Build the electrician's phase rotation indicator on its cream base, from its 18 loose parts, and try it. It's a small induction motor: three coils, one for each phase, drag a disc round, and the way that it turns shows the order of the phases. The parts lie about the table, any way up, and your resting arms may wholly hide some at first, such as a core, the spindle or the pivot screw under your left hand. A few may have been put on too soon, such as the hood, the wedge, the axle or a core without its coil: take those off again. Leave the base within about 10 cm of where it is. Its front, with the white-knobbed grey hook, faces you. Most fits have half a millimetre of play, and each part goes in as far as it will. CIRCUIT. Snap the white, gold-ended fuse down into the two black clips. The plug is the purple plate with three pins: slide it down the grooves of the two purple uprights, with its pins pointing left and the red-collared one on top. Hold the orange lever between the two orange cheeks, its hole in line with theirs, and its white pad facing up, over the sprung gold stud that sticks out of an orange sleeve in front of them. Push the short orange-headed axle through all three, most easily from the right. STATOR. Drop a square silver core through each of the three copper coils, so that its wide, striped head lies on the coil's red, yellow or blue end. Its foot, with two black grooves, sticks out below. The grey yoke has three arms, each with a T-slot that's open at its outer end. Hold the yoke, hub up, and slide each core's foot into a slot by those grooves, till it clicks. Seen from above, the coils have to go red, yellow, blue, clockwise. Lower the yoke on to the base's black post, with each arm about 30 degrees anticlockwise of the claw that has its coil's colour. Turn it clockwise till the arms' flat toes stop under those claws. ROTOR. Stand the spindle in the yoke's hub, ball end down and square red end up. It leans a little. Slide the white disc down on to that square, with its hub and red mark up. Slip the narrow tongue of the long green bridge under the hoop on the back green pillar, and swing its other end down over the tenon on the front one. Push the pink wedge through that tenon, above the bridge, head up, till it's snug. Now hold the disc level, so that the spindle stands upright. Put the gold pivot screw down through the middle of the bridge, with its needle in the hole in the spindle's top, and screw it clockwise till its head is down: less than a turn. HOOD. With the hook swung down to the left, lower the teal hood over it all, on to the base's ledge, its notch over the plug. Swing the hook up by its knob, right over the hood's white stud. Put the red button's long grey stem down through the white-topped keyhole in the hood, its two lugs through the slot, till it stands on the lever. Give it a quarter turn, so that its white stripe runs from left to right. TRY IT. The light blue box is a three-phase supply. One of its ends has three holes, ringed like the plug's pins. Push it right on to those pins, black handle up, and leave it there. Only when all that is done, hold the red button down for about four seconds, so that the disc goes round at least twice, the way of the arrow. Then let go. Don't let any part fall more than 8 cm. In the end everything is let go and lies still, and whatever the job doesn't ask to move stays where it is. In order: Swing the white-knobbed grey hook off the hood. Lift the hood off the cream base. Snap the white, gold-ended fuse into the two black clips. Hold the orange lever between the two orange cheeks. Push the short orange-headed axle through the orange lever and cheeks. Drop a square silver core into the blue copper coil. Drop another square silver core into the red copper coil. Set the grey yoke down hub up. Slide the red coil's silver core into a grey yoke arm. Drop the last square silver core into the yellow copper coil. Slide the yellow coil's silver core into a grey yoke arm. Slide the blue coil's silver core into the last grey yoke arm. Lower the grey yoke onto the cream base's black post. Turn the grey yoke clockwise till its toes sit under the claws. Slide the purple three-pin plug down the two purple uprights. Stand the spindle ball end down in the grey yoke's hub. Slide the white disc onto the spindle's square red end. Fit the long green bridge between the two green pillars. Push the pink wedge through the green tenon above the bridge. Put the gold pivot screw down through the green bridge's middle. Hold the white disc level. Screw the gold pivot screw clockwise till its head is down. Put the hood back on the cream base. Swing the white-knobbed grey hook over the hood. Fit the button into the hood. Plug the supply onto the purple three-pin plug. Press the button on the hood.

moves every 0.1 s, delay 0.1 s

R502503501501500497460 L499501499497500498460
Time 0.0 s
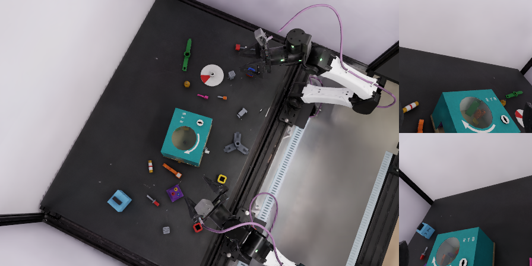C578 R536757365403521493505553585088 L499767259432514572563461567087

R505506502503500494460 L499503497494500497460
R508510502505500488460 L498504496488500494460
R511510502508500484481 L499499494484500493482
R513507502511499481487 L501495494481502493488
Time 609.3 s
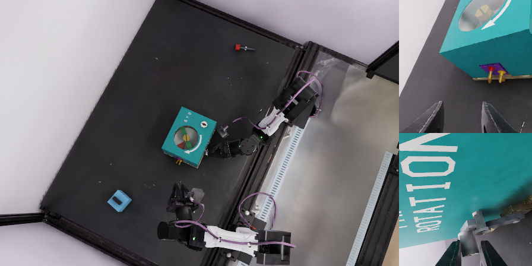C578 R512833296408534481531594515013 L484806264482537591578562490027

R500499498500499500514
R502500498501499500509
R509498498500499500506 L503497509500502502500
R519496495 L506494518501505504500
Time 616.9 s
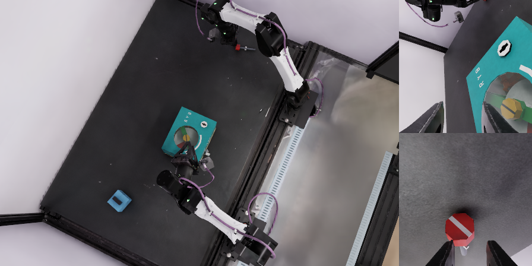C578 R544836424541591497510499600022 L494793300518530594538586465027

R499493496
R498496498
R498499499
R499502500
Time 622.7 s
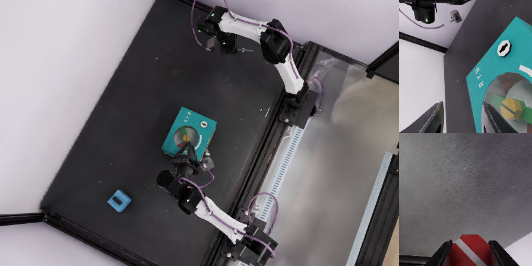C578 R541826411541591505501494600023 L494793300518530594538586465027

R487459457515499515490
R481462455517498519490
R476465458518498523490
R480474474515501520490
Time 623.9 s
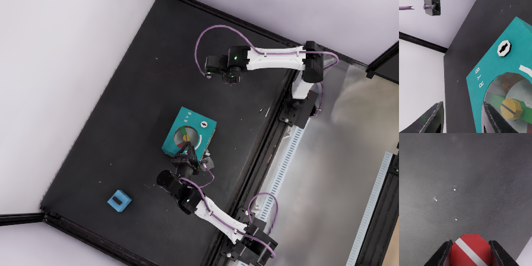C578 R531808376494593536498464593023 L494793300518530594538586465026

R467473463502500537490
R466473462500501537490
R465472461498500537490
R464471460495500537490
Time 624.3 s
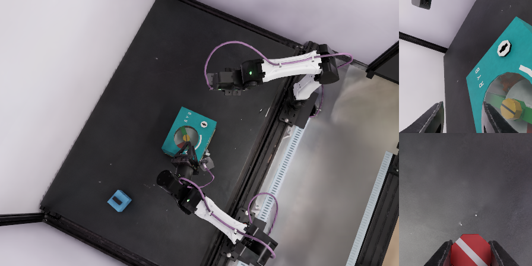C578 R527806365472589536502463593023 L494793300518530594538586465026

R464469459492500537490
R464467458490500536490
R464465456488499536490
R470468467489500530490
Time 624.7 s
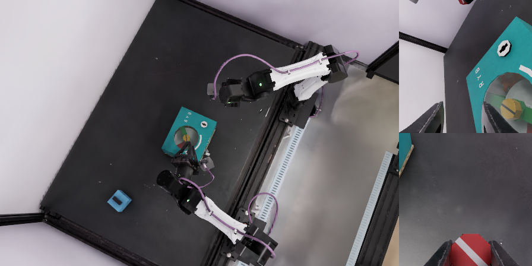C578 R520803351447580529506469595023 L494793300518530594538586465026

R471467466488500529490
R470465464486500528490
R473466466487500526490
R474465464486499525490
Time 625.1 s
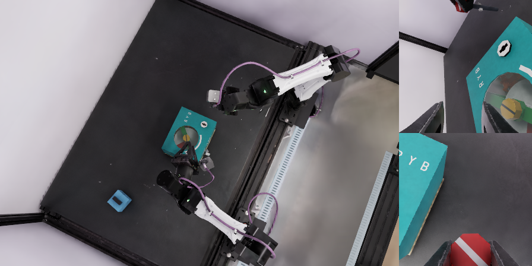C578 R516801343435573522507477597023 L494793300518530594538586465026

R475466467486500524490
R477467468486500522490
R479469470487500520490
R480471474488500517490
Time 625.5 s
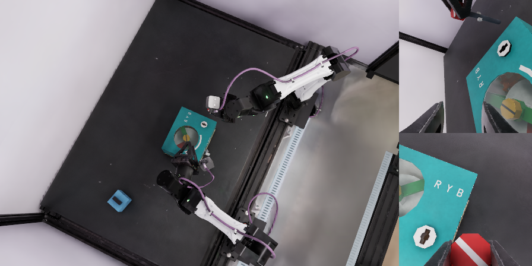C578 R512797334426566514507486599023 L494793300518530594538586465026

R482475477490500515490
R483478479491500513490
R484479481491500512490
R486479484492501512490
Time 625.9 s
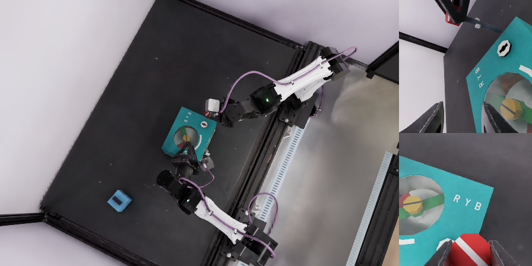C578 R510795329422562510506492599023 L494793300518530594538586465026

R487482486492501511490
R488485487493501510490
R489489488494501509490
R490491489494501509490
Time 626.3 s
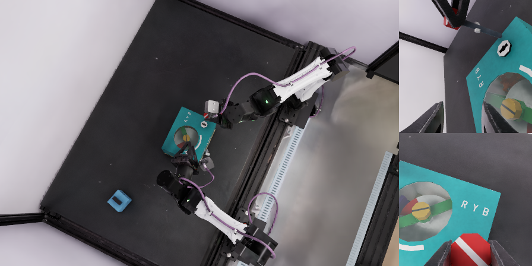C578 R508795327420560508506494600023 L494793300518530594538586465026

R490488490495501509490
R491486491494501508490
R491486491495501507490
R492486491495501507490
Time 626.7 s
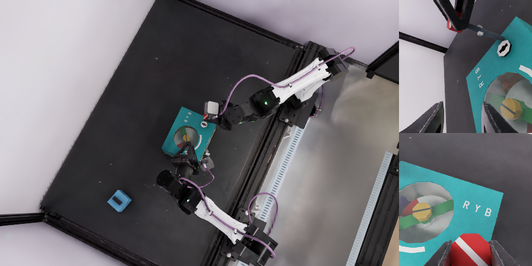C578 R508796327420559508506494600023 L494793300518530594538586465026

R492486491495501507490
R492486492495500507490
R492486492495500507490
R492486492495499506490
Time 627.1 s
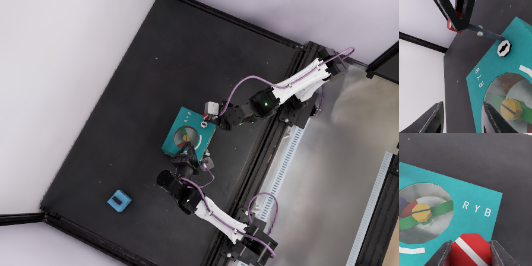C578 R508796327419558510508494600023 L494793300518530594538586465026

R492487492495499506490
R494488492495498505490
R497492493497498503490
hold
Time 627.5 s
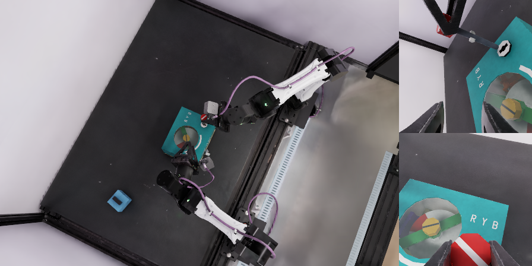C578 R505792324415553507508500600023 L494793300518530594538586465026

R503502503502499497490
R504503504502500497490
R504503504502500497490
R503503505503500497490
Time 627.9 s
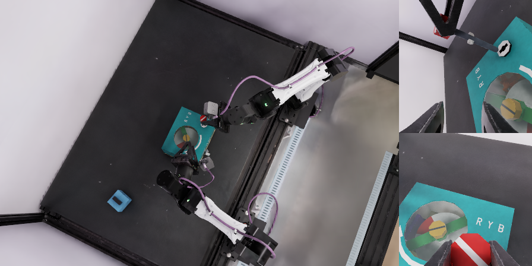C578 R505792323415552505507502600023 L494793300518530594538586465026

R503503504502500498490
R502501504
R501500503
R501500502
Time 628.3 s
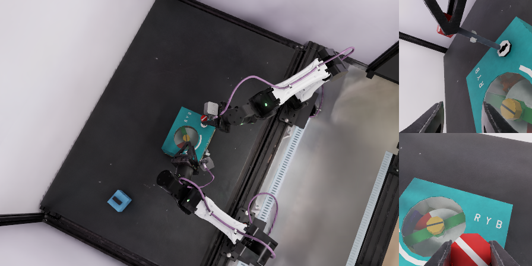C578 R506793324416554506507500600023 L494793300518530594538586465026

hold
hold
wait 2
R501500501501501500490
R501500502
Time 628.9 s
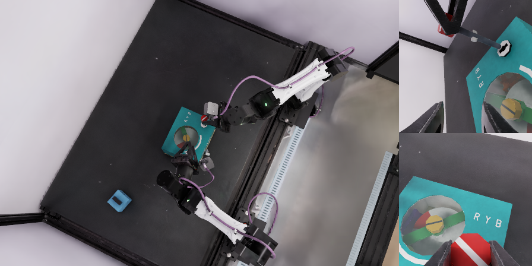C578 R506793324416554506507500600023 L494793300518530594538586465026

R500501502
R500502503
R500502503
R500503503
R500504503
R501505502
R501506502
R501508502
R500509502
R500511502
R500512502
R500514502
R500515502
R500516502
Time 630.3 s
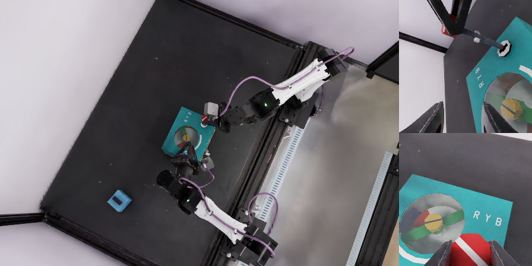C578 R506794324416554506507500600023 L494793300518530594538586465026

R499517502
R499517502
R500518502
R500520501
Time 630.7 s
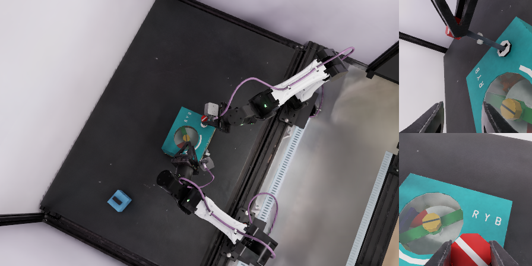C578 R506796324416553506507499600023 L494793300518530594538586465026

R499520500
R499519500
R499520500
R499521501
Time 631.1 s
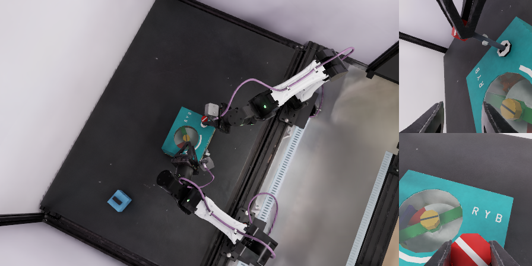C578 R506798324415553506507500600023 L494793300518530594538586465026

R499523501
R499524501
R498523500
R498522500
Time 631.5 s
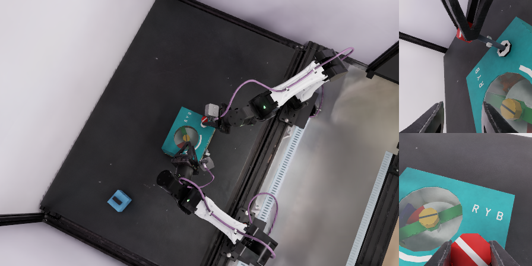C578 R506800324415553506507500600023 L494793300518530594538586465026

R499520500
R499518501
R499517501
R499516501
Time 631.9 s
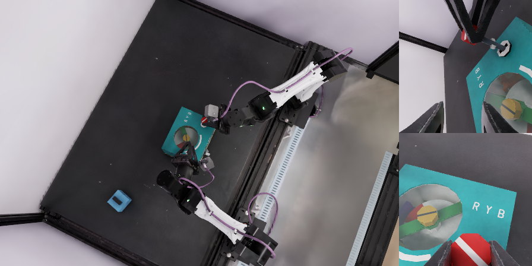C578 R506801324415553506507500600023 L494793300518530594538586465026

R499516500
R499516500
R499516501
R499514501
R500507501
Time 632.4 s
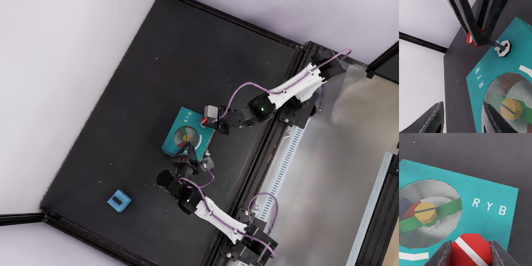C578 R506804324416554507507499600023 L494793300518530594538586465026

hold
hold
hold
R500500501500501501515
R500500501500501501515
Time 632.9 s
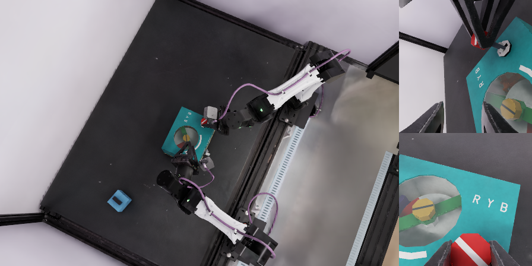C578 R506805324416554507507499600023 L494793300518530594538586465026

R500500501500501501514
hold
hold
hold
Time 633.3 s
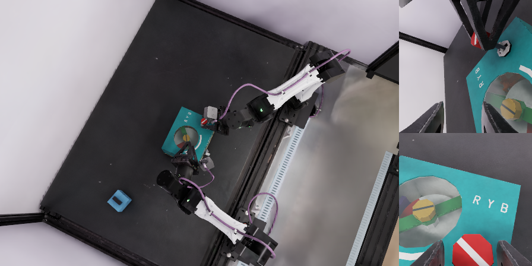C578 R506805324416553507507499600036 L494793300518530594538586465026

R500500502500501497500
R500500503499501494500
R500501502499501490500
R500499499499500488500
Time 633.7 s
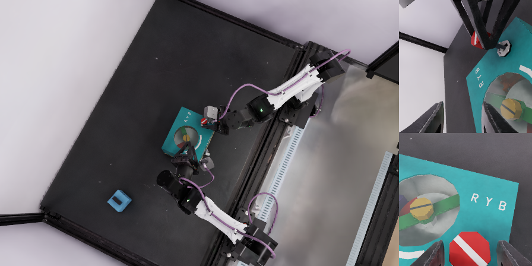C578 R507806325417556508509498600036 L494793300518530594538586465026

R499497498498499487500
R501500499498498486500
R502503499498498484500
R503504498497498484500
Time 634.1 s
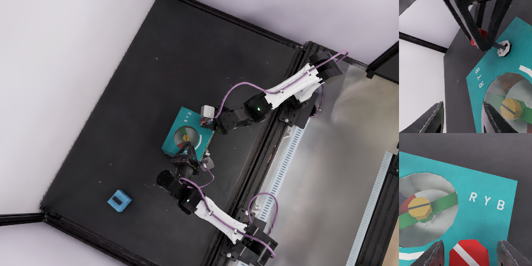C578 R505805325423563509510498600036 L494793300518530594538586465026

R504504497497498484500
R505504498497498484500
R505503498497498483500
R505502498497498483500
